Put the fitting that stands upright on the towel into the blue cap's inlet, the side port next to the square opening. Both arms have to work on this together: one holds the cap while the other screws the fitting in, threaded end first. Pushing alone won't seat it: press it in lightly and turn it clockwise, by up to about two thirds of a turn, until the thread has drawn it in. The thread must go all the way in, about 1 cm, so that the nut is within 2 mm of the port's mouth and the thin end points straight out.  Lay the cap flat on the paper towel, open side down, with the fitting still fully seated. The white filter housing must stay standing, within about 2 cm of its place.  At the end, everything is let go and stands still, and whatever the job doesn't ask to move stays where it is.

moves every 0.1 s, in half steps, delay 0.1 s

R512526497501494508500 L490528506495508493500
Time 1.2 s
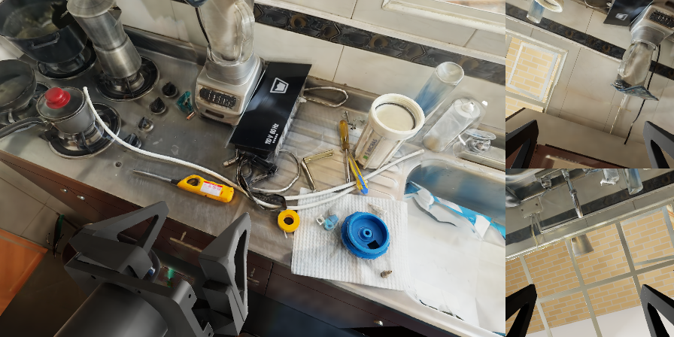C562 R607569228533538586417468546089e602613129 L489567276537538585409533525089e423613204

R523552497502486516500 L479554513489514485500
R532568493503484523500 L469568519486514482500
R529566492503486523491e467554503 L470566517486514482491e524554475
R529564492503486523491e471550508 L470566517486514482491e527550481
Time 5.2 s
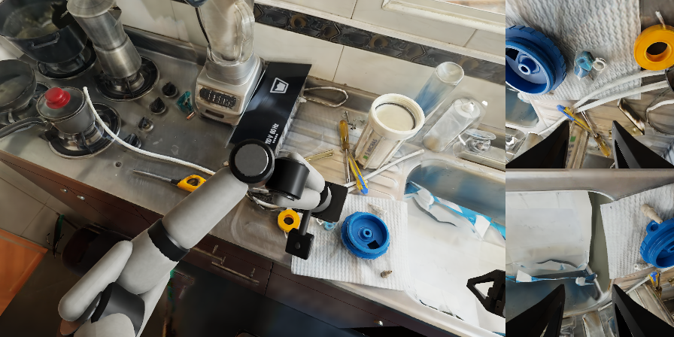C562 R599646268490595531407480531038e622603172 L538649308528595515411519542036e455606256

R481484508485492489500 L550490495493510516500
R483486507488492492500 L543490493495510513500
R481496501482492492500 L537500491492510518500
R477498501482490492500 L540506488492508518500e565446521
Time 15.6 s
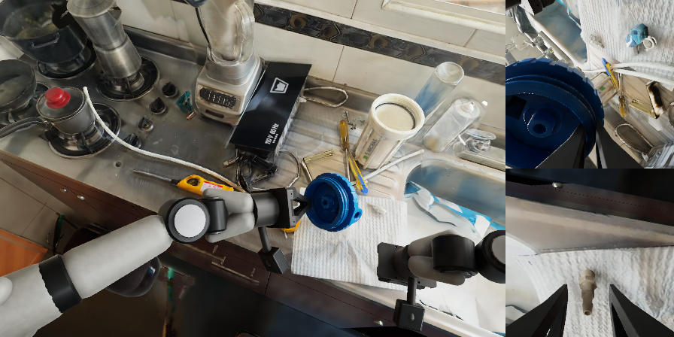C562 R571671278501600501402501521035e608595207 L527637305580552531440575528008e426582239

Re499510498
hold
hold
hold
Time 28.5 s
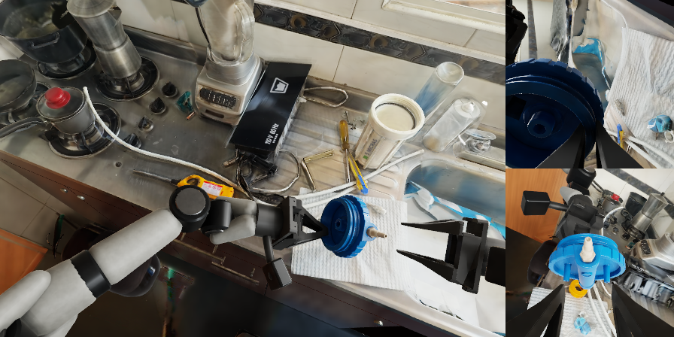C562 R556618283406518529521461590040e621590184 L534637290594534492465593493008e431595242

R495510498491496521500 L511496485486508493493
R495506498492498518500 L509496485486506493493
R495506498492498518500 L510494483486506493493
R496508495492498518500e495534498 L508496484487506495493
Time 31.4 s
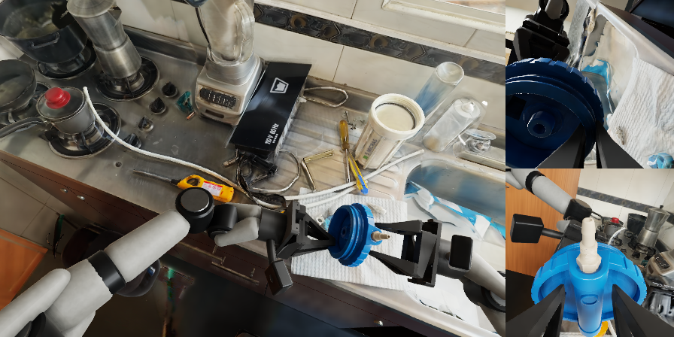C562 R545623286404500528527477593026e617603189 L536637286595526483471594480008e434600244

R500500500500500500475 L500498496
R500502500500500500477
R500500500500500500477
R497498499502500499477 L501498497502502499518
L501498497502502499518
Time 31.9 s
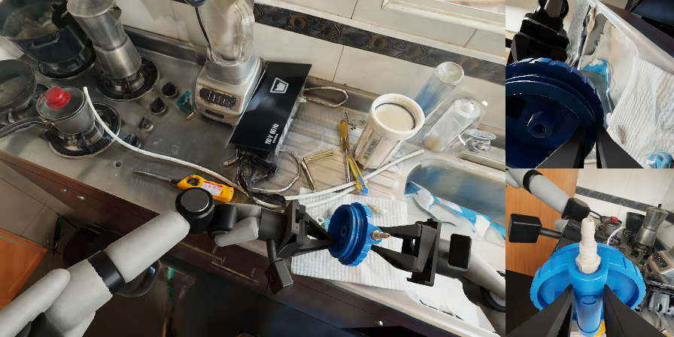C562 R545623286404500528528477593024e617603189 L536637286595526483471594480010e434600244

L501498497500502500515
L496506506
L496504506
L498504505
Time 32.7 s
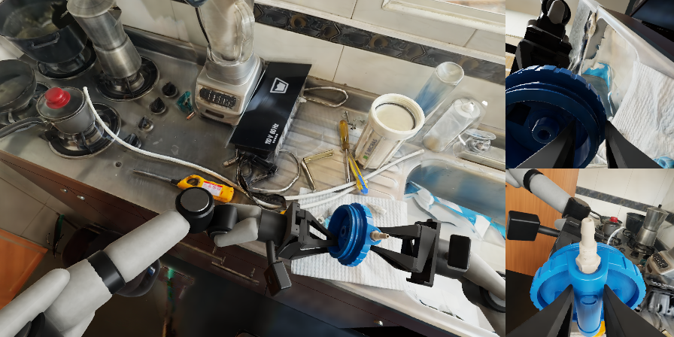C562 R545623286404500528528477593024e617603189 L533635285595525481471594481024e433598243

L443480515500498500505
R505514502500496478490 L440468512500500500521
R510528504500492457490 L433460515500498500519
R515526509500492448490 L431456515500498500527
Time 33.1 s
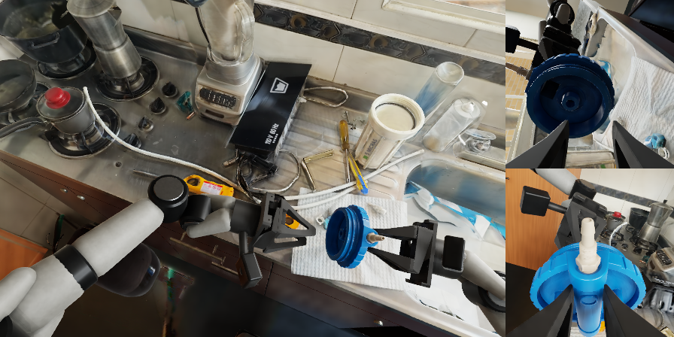C562 R544627285404513525521474594025e617600190 L522629288595525481472594482045e429589242

R518520512502494452490 L433456516498498501518e484458487
R516528508501492450490 L433452515498498501528e486460486
R515534505500492448490 L428454514499500503520
R516530508500492448490e498468516 L455482506497500503511
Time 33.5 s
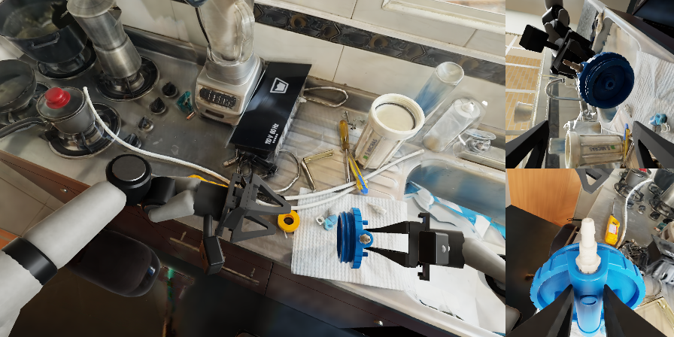C562 R548634287414546522507468594025e617591193 L508618291595525481471594482080e426581240

R513524510502490447490e495472519 L484494504
R507520508502490452490 L502496499
R509518507503492454490
R511522506501492450490 L502496499
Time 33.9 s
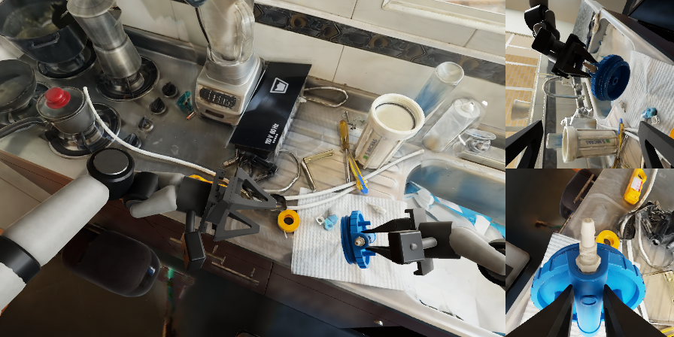C562 R550640288434573518490467594025e616585197 L506618292595527482470594482081e426579239

R512524508500492448490 L502496499
R511520511500490448490
R511520511502490447490
R513520510501492450490e475486534
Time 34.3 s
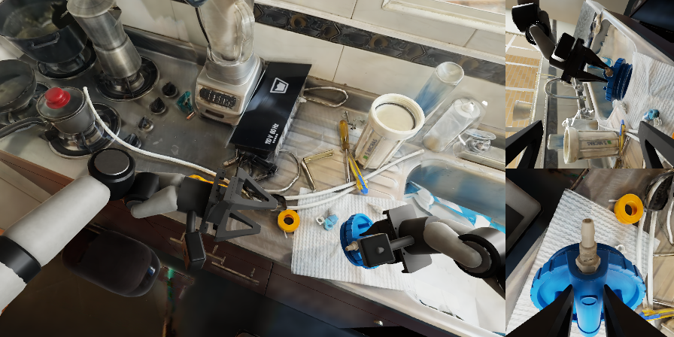C562 R553646289463592515472474592025e612579203 L506618291595526481471594481081e426579239

R513520512503494454490e474490532
R513522510502494452490
R511524506500492448490
R514520514501492450490 Le495510498
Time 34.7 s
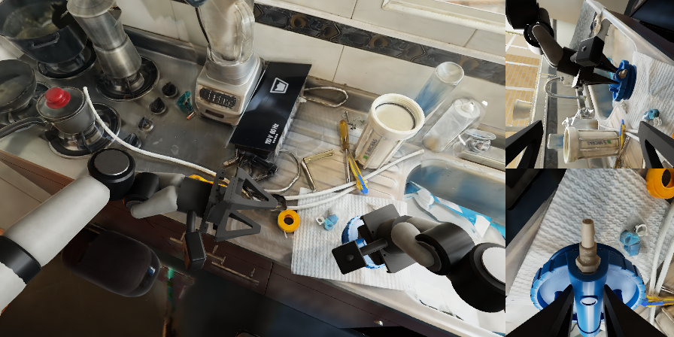C562 R555653289496599514459485590025e606576210 L506618291595526482471594481081e426579239

R515518515502494452490 Le495510498
R512520513502498462490 L498512496
R506522509501498476490 L498512496
R509528507502500488490e490522513
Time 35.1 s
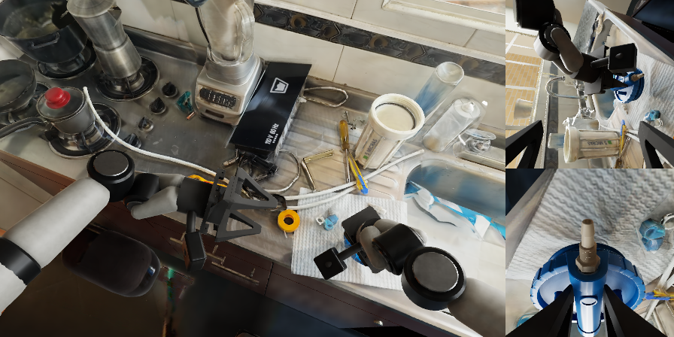C562 R556658290519597515453496588025e599575216 L506618291595525482472594480081e426580239

R511530506502502495490e496528506
R507524501
R509512501
R506500504
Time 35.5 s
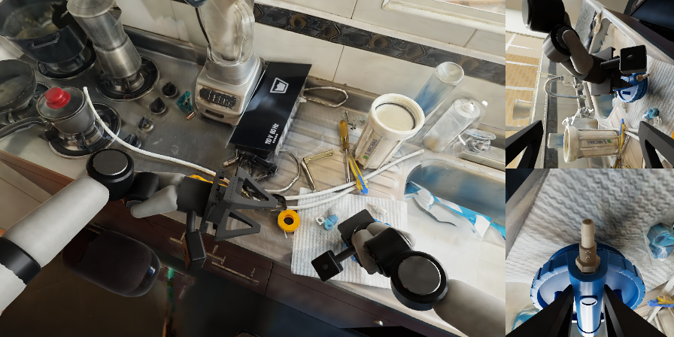C562 R557662291522596516452496588025e598577217 L506618292595526482471594481081e426580239

R504498505
R506498504
R507498506
R506498504
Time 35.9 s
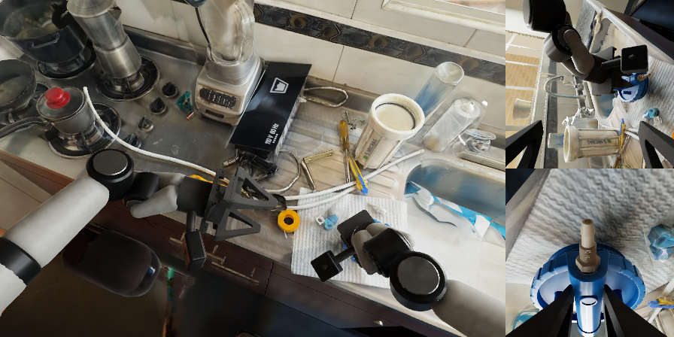C562 R557662291522596516453496588025e598578217 L506618292595526482471594481081e426580239

R503498503
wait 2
R500504500
R500512500
R500514500
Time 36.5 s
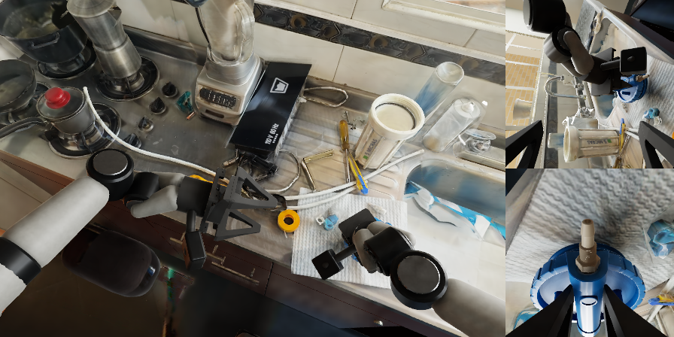C562 R558662292523596517453496588025e598578217 L506618292595526482471594481081e426580239

R499518498
R499518498498500501490
R499516498
R498518496
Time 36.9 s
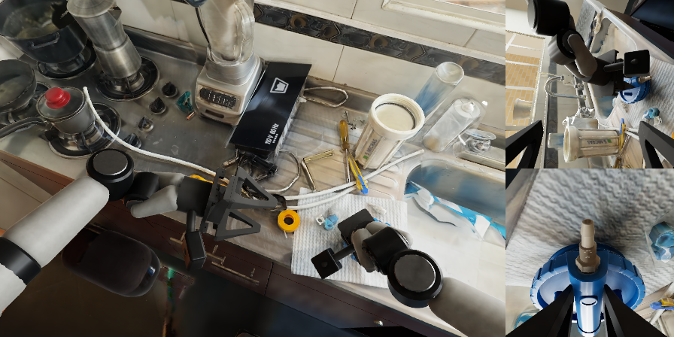C562 R558664292523596516454496589025e597579218 L506618292595526482471594481081e426580239

R498518496
R498518496
R499518498
R497520499
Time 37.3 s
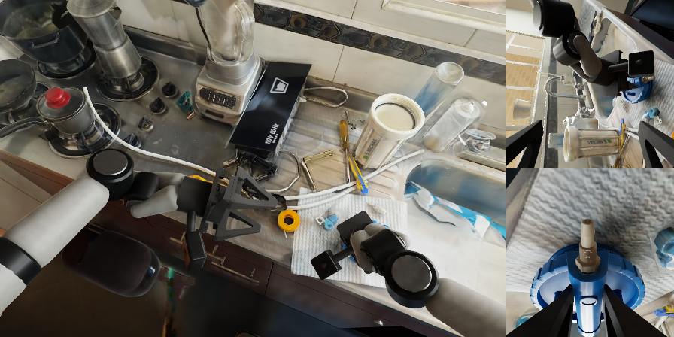C562 R558667292523596516454496589025e597581218 L506618292595526482471594481081e426580239

R497520497
R498514494
R500500500500500500490
hold
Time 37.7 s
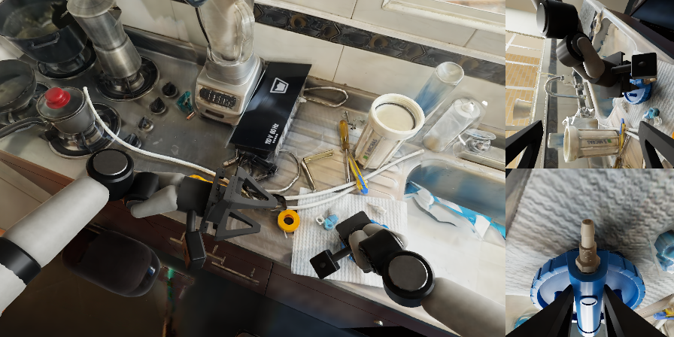C562 R558668292523596516454496589025e597582219 L506618292595526482471594481081e426580239

hold
R501504497
R501504497500500500515
R499502498500500500515
R500502500500500500513
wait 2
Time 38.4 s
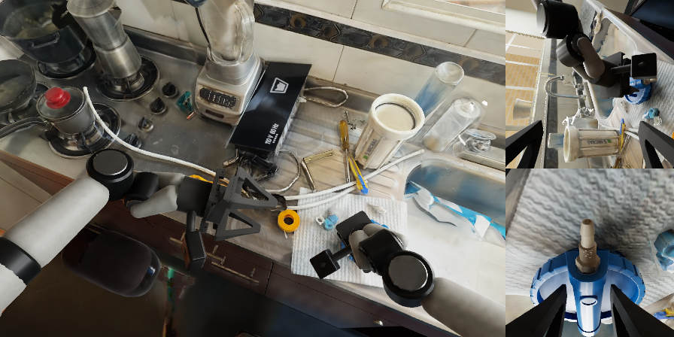C562 R558668293523596516454496589037e597581219 L506618292595526482471594481081e426580239

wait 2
R494484496
R491468493
R487452490500500500512
R491442493500500500512
R492430490500502500525
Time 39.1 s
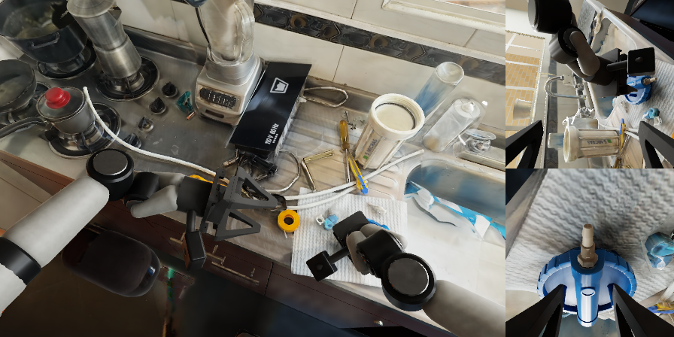C562 R555661291522596517453496588047e597577218 L506618292595526482471594481081e426580239

R489420489500502500519
R487418488499502498526
R487424490499502498517
R495454493500502500510e505482491
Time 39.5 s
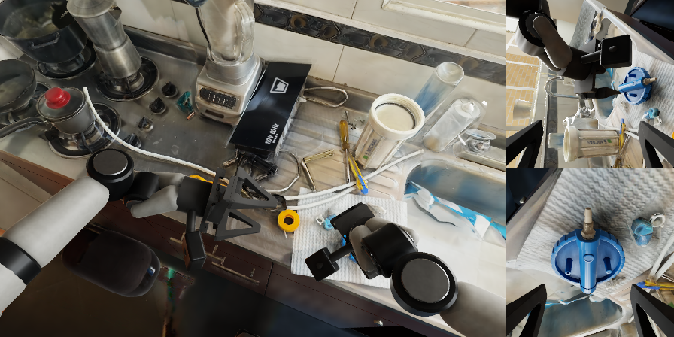C562 R552647289523596516453496588079e598571216 L506618292595526482471594481081e426580239

R501482497
R507498497
R503502497
R503502497
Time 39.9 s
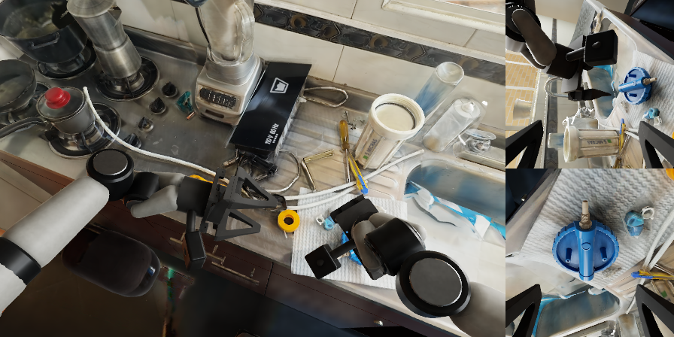C562 R552644289522596517454495589081e598568216 L506618292595526482471594481081e426580239

hold
hold
hold
hold
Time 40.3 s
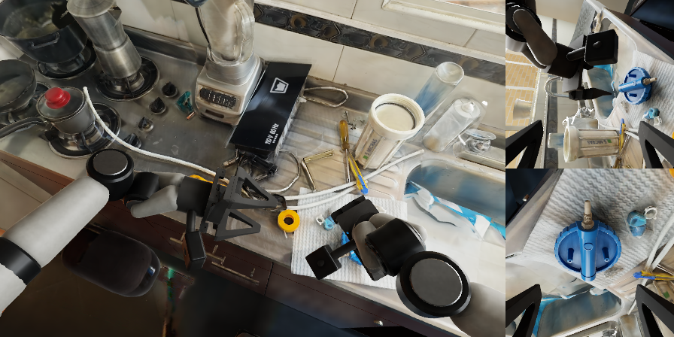C562 R552644289523596516454496589081e599569216 L506618292595526482471594481081e426580239

hold
hold
hold
hold
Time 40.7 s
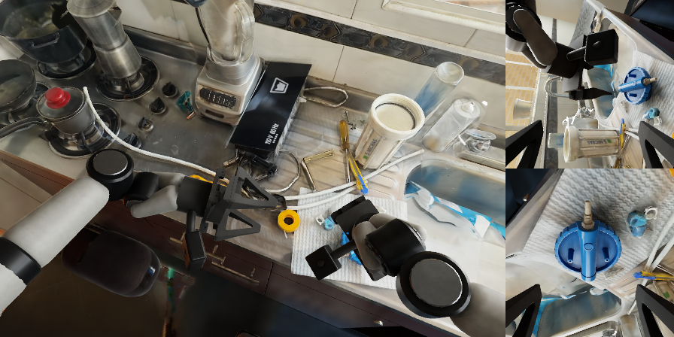C562 R552644289523596516454496589081e599569216 L506618292595526482471594481081e426580239

hold
hold
hold
hold
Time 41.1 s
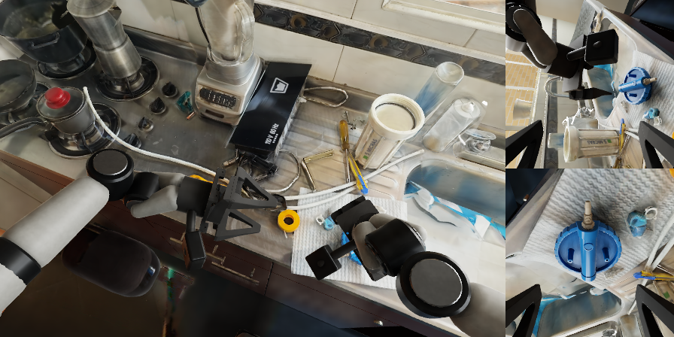C562 R552644289523596516454496589081e599569216 L506618292595526482471594481081e426580239

hold
hold
hold
hold
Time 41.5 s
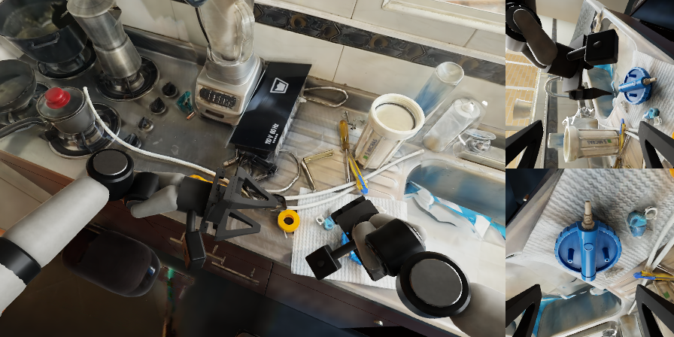C562 R552644289523596516454496589081e599569216 L506618292595526482471594481081e426580239

done
